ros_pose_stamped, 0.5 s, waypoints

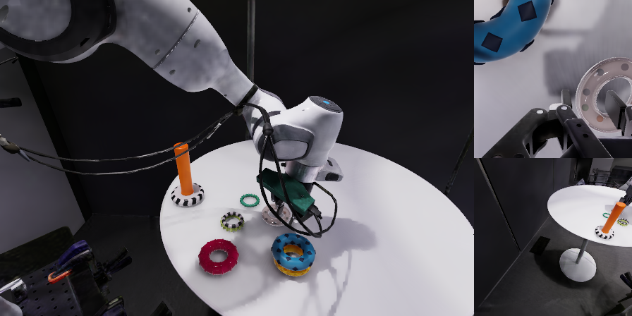R 640 -207 18, -1 18 -98, -1 98 18, 41. Camera 190 -492 494, 60 64 -48, 72 -69 -2
pose: {position: {x: 0.6402, y: -0.2071, z: 0.0176}, orientation: {x: 0.005, y: -0.996, z: -0.093, w: 0.004}}
gripper: {position: 0.0413}

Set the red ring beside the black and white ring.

pose: {position: {x: 0.6431, y: -0.2051, z: 0.0185}, orientation: {x: 0.000, y: -0.996, z: -0.095, w: 0.002}}
gripper: {position: 0.0399}
